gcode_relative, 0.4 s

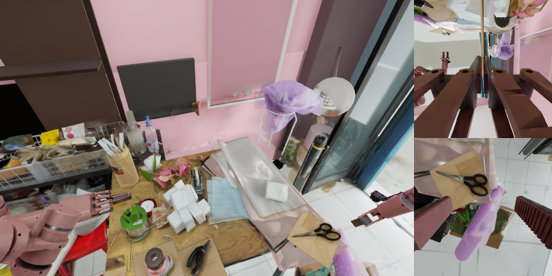R 399 -524 191, 23 10 -97, 40 -92 0, 81. L 461 279 232, 42 -89 -17, 91 42 7, 3. Base. Camera 57 0 823, 78 0 -63, 0 -100 0

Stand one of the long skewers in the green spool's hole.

T1 G91 G1 X0.0 Y0.0 Z0.0 A0.0 B0.0 C0.0 S81.4
T2 G91 G1 X2.1 Y-3.7 Z-1.6 A-4.2 B2.7 C4.3 S0.7
